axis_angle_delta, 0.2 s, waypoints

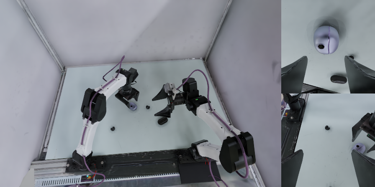R 212 -89 235, -2 99 -14, 100 2 0, 85. L 348 36 61, 0 2 -100, 72 -70 -2, 65. Camera -186 2 956, 56 -3 -83, -7 -100 -2

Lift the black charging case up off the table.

right rotation: -0.20 0.33 0.92 0.1; gripper: 8.5
left position: 0.1 0.0 0.6; rotation: -0.53 -0.84 -0.11 1.0; gripper: 6.5
